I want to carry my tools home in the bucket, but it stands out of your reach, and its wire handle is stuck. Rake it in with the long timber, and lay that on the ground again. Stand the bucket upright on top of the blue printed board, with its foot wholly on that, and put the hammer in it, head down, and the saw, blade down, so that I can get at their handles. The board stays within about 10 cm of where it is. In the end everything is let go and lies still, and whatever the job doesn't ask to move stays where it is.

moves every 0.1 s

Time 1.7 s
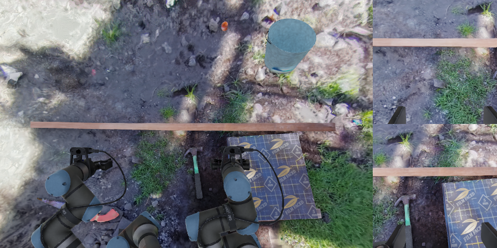C568 R521749307502587549600499497088 L381754309503588547600499496088

R496503503500502500500 L498503504500498499500
R493507507500503501500 L496507507500497499500
R484516515501507502500 L490516517499492497500
R478523521501510503500 L486522523499489496500
R467533530501515504500 L481532535499484493500
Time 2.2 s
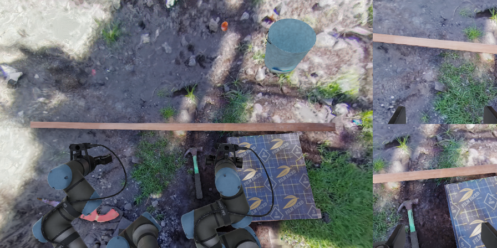C568 R515755313505587550599502487088 L377760315501589546600495507088

R462538536501518505500 L478537540499482492500
R456543541501520506500 L475543546498480491500
R455544541501520506500 L473543546498479492500
R455545542501520506500 L473544547498479492500
R455545541502520506500 L474544546499479491500
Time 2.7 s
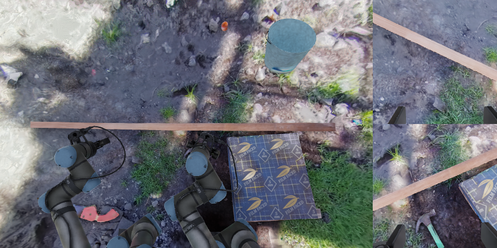C568 R495775331512586549590512457088 L366779336498590544591483538088

R455545542502520506500 L474544547499479491500
R455545541501520506500 L473543547499478491500
R455544542501521506500 L473543548498478492500
R455543542502521507500 L473543547498478491500
R455544542502521507500 L473543548499479491500
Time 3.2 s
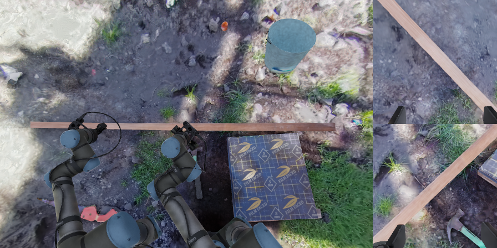C568 R475795350519587546569521431088 L354799358496591541569473567088

R455544542502520506500 L473543548499479491500
R454544542501520506500 L475545545499479492500
R454544542502520506500 L477547542498478492500
R457547540501521506500 L480552536498478491500
R459549538502521506500 L482555533499479491500
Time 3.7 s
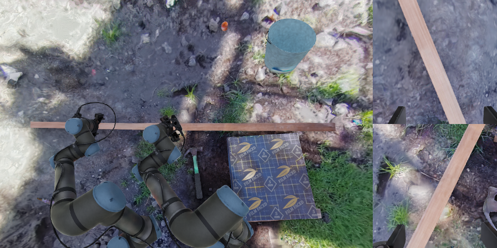C568 R455816369525588541541529413088 L343821377496593537538467587088

R463554534501520506500 L485559526499480492500
R466557530502520506500 L488560523499480492500
R472562525501520506500 L491553517499482493500
R475564522502520506500 L492545515499485494500
R481557517501517505500 L495530510499490496500
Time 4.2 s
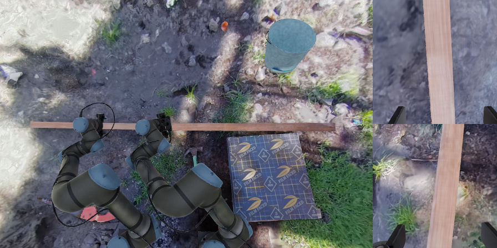C568 R441843382529589534509533406088 L338845385496594535508466594088

R485548514501514504500 L496521507499494497500
R489532509500509503500 L498509503
R493522507501506502500 L499504502
R497510503500503501500
R499504502
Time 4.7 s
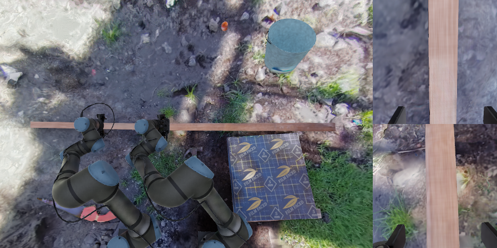C568 R437855385529590532496534406088 L338848387497594534504466594088

hold
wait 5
R500503501 L500503501
R501506501 L499505502
R503512504 L498512504
R504515505 L498516505
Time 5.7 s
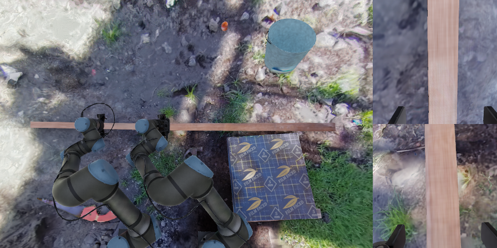C568 R438858386529590531496534406088 L337851388497594534504466594088

R505521507 L498521507
R505521507 L498522508
R505521508 L498521508
R505518507 L499519507
R504515506 L500516506
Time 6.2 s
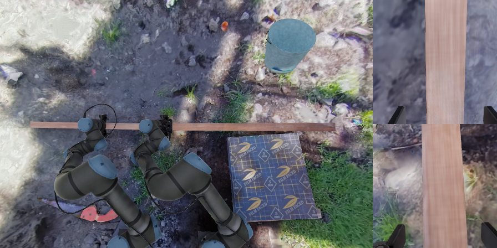C568 R440867389529590531496534406088 L336860391497594534504466594088

R504514505 L500515505
R503511504 L500512504
R503509504 L500510503
R502506502 L500506502
R501504502 L500504501
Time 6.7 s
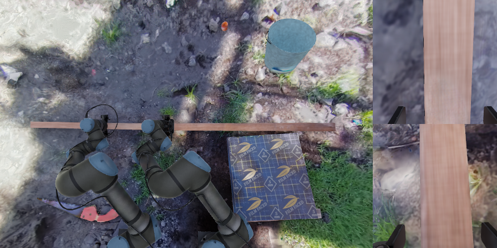C568 R442871391529590531496534406088 L336865393497594534504466594088

R500502501501499501460 L500502501500500501472
R500501501501499501460 L500501500500500501472
R500500500500500500460 L501500500500500500473
R500499500500500500460 L501501499500500500490
R500499500500500500460
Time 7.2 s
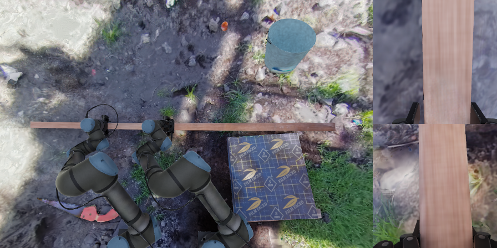C568 R442872391529590532496534406048 L336865393496594534504466594059

R500500500500500500460
R500500500500500500460
R500500500500500500460
hold
hold
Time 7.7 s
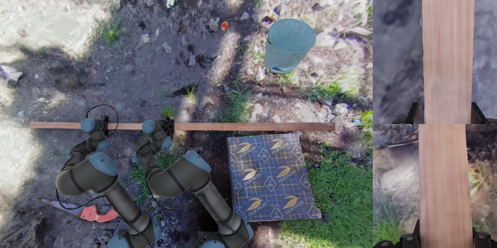C568 R442872391529590532496534406048 L336866393496594534504466594059

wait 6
R500498500 L500498501
R500496500 L500496501
R500491501 L500491501
R500486502 L499486502
R499479504 L499481504
R499476505 L499478504
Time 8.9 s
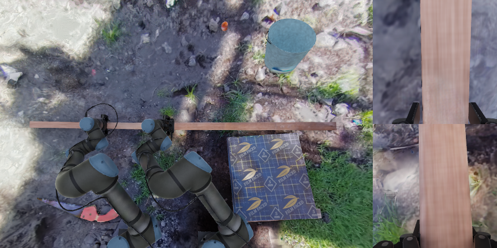C568 R442869391529591531496533406048 L336862393496594534504466594059

R499469508 L500472505501499500500
R500464510502499500490 L500468504
R501455515502498499490 L501463505502497499500
R502452518503496498490 L501460506502497498500
R503446524504496498490 L502457506503495497500
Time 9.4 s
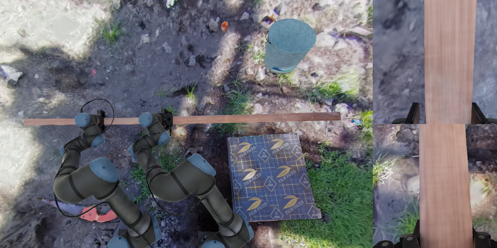C568 R442854395530590533499534406048 L337849394496594535501465594059

R503444526504495498490 L501456506504495498500
R504439531505494497490 L499454506505494497500
R505437533505493497490 L496454506505493497500
R506438537506492497490 L494455505505492496500
R507441539507492497490 L493458503506491497500
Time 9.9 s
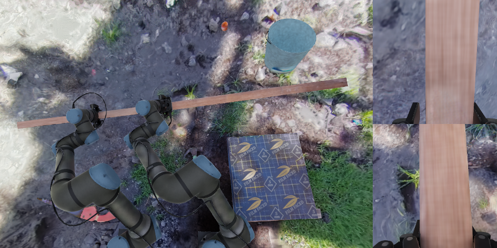C568 R444830408530586541510540409048 L337829397497591540490459591059

R508447542508490497490 L491462502507491498500
R508453543508490498490 L490467500507490499500
R510462546508489500490 L491474497508490499500
R510469546508489501490 L492478494508489500500
R511477548509488501490 L494484491509488501500
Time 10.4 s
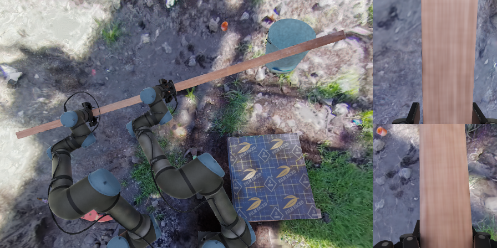C568 R449810430523579556527550418048 L333815396491586551473449582059

R510481549510488502490 L495488489509487502500
R512486551511487502490 L498493485510487502500
R512488551511487503490 L500496483510487503500
R512492549510487503490 L502501481509487503500
R510495547509488504490 L503505481508488503500
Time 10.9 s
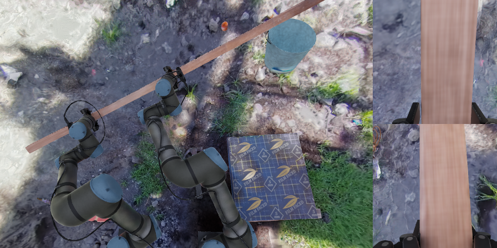C568 R454806450509571570539562432048 L332814389478578559461438568059

R509503541508490504490 L500511481507490503500
R508509536507492503490 L497515482506492503500
R507520528505494503490 L492521483504494503500
R505525524504495503490 L489526483503495503500
R503535516502497504490 L483530484501497504500
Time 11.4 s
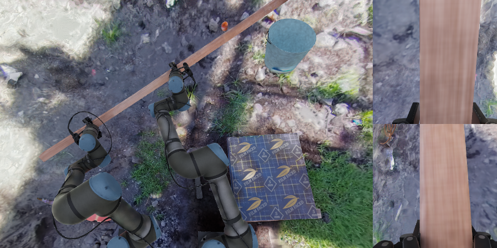C568 R458815466495565576544570443048 L330822380466571562457430556059

R502540511501499504490 L479532486500498504500
R501548505500501504490 L475535490498500504500
R501552503499502504490 L473536492498501503500
R500552501499502504490 L475535495498502503500
R500551500498502504490 L476531496498502503500
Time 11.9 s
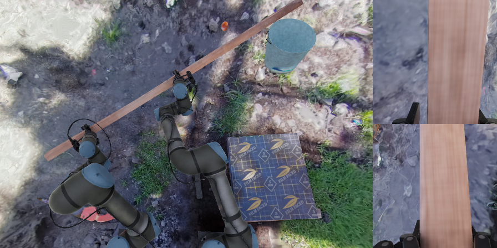C568 R458840467492567574539570441048 L319838376462570561461429558059

R499541501500501503490 L482526499498502503500
R499536501500501503490 L484523500498502503500
R500526502 L490518502
R500521501500501502490 L493515502
R500512502 L497510503499500501500
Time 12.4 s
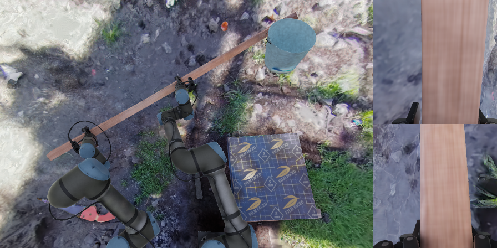C568 R458856467491568573536570439048 L314847376461570560464429561059

R499507502 L497507502
R499500502 L498503502
R499496502
R499494502
R500494501
R500495501
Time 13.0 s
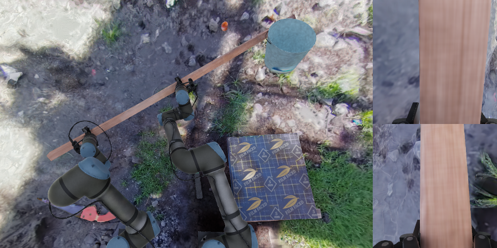C568 R458859467491568573536570439048 L314848377461570559465429561059

R500495501
R499493502
R499494502
R500495501
R500497500
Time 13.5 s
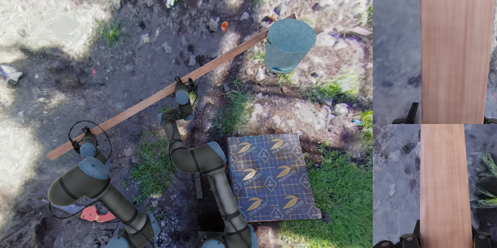C568 R458857468491567574535571439048 L313848377461570559465429561059

hold
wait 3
R500501500499501501490 L499500500
R500501499 L499500501
R499501498 L497500503500501500500
R499500498499501499490 L496501504499502499500
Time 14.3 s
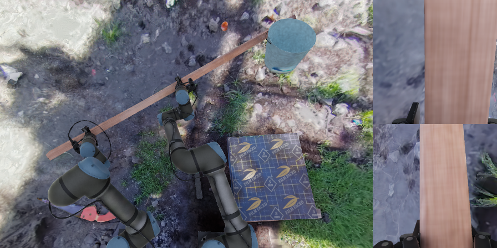C568 R458858467491568573534571438048 L313848378461571559465429561059

R498499497 L493500506
R498500496498502499490 L491500507498502499500
R498499495499503499490 L490499508498502499500
R498500495498503499490 L491500508498503499500
R498500495498503499490 L491500508499503499500
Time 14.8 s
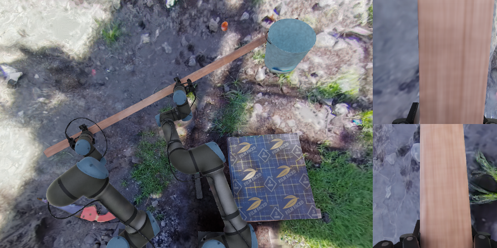C568 R457857465495569572534569436048 L309848381465573559466431565059

R498500495498502499490 L491500508499503499500
R497500494498503499490 L490500507498502499500
R497500494498502499490 L490500507498502499500
R496500494497503499490 L489500507497502499500
R496500493497502499490 L489500507497503499500
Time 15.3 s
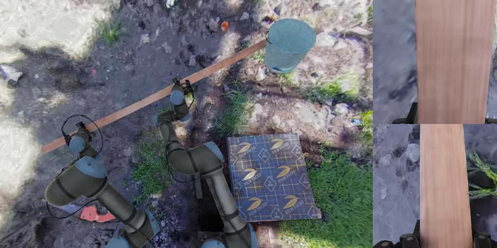C568 R456857463498571570533567433048 L305848384468575558468434567059

R495500492497503499490 L488500507497503499500
R495501492497503499490 L487500508497503498500
R495502492496504498490 L486499509497503498500
R495502491496504498490 L486499509497503498500
R495501490496504498490 L485499509497503499500
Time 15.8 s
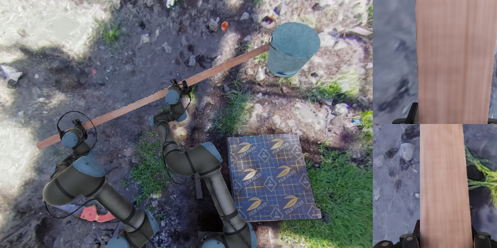C568 R453857460503575566531562428048 L299848388472578556469438572059

R495501490496503498490 L485500509496503498500
R495501490496503499490 L485499509496503499500
R495502489496503499490 L486499509497503499500
R494502489496504499490 L486499509498503499500
R494502489497504498490 L486500508497503498500
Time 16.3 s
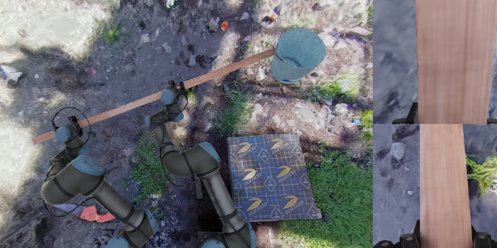C568 R450857455508578561528557423048 L292848392477582552472443577059

R493501489497504498490 L486500507497503499500
R494501489497503499490 L486499507497503499500
R494502489496503499490 L487499508498503499500
R494502489497503499490 L488499508498503499500
R495502490497503499490 L489500506498503500500
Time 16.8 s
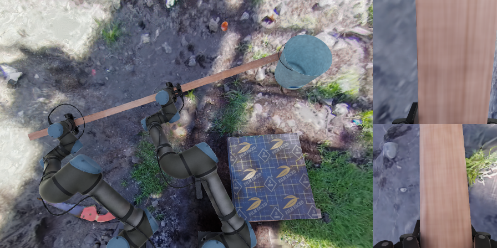C568 R447857450513581558525554419048 L286848395481585550475447581059

R496501492498502499490 L491499505
R497501494 L494500504499501499500
R499501496 L496500503
R500502497 L498500502
hold
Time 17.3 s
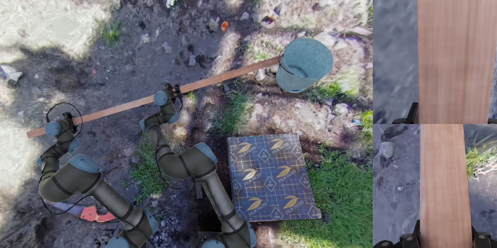C568 R446857449514581557524553418048 L284848397482585549475448582059

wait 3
R501501499499501500490 L500499501500501500500
hold
R501501498 L499500503
R501499498500502499490 L498500504499501500500
R501498497 L497500507
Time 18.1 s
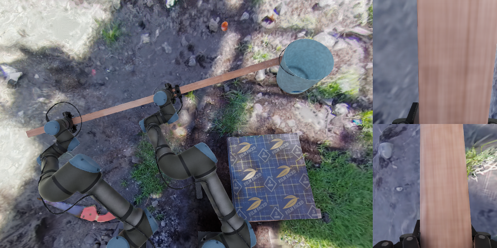C568 R446857448515581556523552418048 L283848398483586549476448582059

R501498497499503499490 L498500508499502500500
R502499496 L498501509500503500500
R502500496499503500490 L499500509500503500500
R502499496 L499500510500503500500
R502500496500503500490 L498500510
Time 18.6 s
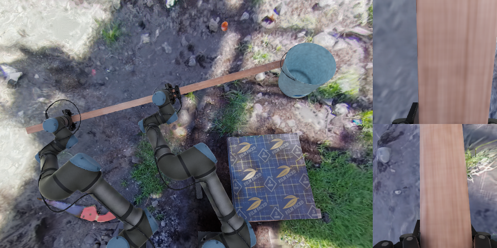C568 R447856447517582555520552417048 L282848402485586549479449583059

R502501495 L499500511500503500500
R502501495499503499490 L499500510
R502501494499503499490 L499500512499503499500
R502501494499504500490 L499500512499503499500
R502500494500503500490 L499500514499504500500
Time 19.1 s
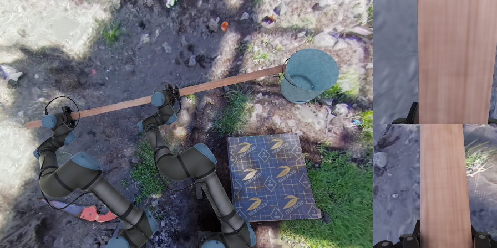C568 R447856444520582554517551416048 L280847407487586549482449584059

R502501494499504500490 L499500514500504500500
R502500493499504499490 L499500517500504500500
R502501493499504500490 L499499517500504500500
R503500493500504500490 L500500517499504500500
R503501493499504500490 L500500517499505500500
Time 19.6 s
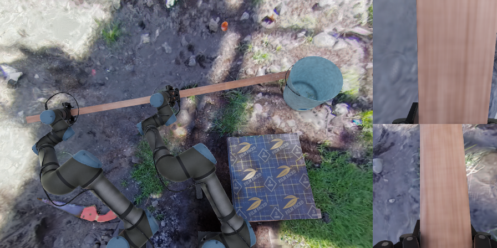C568 R448855442522582552512551415048 L280847413489586549487450585059

R502501492499504500490 L500500517500505500500
R503501492499504500490 L501500517500504500500
R503500492499504500490 L501500517500504500500
R503500493499504499490 L501500517499504500500
R502501493499504499490 L501501517499504500500
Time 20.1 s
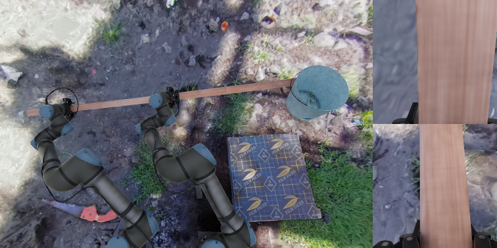C568 R449855439526583550507550414048 L279847422493587550493450586059

R502500493500504499490 L502501517499504499500
R502501492499504500490 L502500517500504500500
R502501492499504500490 L502500517500504500500
R500500500500500500490 L500500500500500500500
R500500500 L500500500500500500500
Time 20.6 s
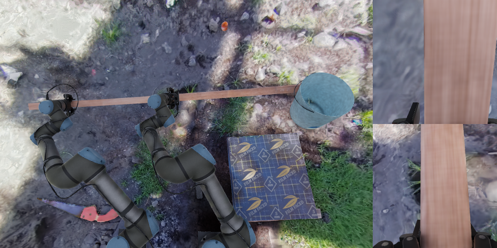C568 R450855437528583549503550413048 L279847428495587550497450587059

R498499509 L501499497
R498500509 L499496505
R498501509 L502501500
R500505502
R501504499
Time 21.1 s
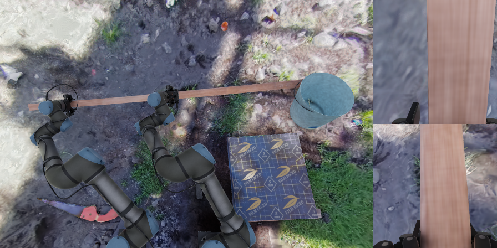C568 R449854441527582550504551414048 L279846427495587550497450587059

R501504499
R501503500
R501503500
R501503500
R500502499
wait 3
R500501500499499500490 L500501499499499500500
R500502501498499500490 L500503497498499500500
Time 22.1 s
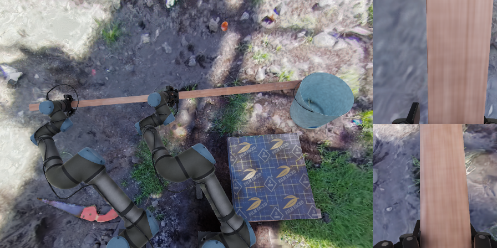C568 R449855440527583549505550413048 L279847427495587549496451587059

R501504502495497499490 L501506493495498499500
R501505504493497498490 L501508491493497498500
R502507505489496498490 L502509488490496498500
R501509505488496498490 L502510486489495498500
R502510505489496498490 L503509486489496498500
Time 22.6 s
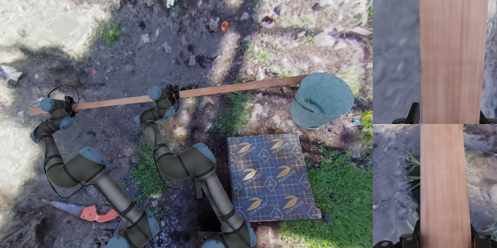C568 R449858442527588538511537408048 L280850422495593536490463593059

R501511504491497498490 L502505488491496498500
R500511503494498499490 L502503492494497499500
R501511502496499499490 L501503495496498499500
R501511500 L500502498
R500510501
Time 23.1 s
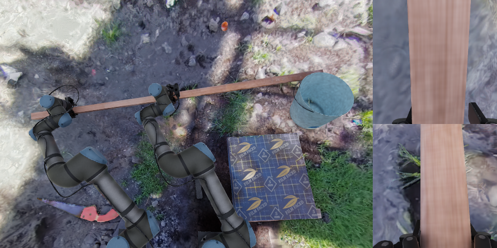C568 R450863443528591532514529405048 L281851419495596529487471595059

R500510500
R500511500
R500508500
R501509500
R501507500
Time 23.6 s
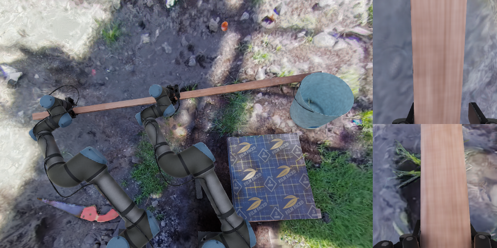C568 R449867443528591532514529405048 L281851418495596529487471595059

R501506499
R501504499499500500533 L500499501500500500521
R501503499499500500533 L500499501500500500521
R501503499499500500533 L500499501500500500519
R500503499500500500524 L501502499500500500506
